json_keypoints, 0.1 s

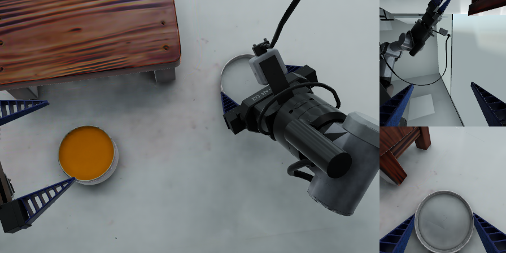R 441 -106 18, 69 32 -65, 42 -91 -1, 97. L 323 179 231, 26 -97 0, 97 26 0, 103. Camera 171 29 857, 23 -3 -97, -13 -99 0
{"right": {"points": [357.8, -144.8, 95.3, 416.3, -52.6, 18.3, 465.3, -159.3, 17.3]}, "left": {"points": [291.6, 294.9, 231.3, 381.9, 194.9, 231.0, 263.3, 163.1, 230.7]}}

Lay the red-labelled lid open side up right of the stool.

{"right": {"points": [356.8, -144.0, 89.2, 423.6, -70.2, 11.9, 456.1, -140.1, 11.7]}, "left": {"points": [291.3, 294.8, 231.5, 382.2, 195.1, 231.0, 263.1, 162.9, 230.8]}}
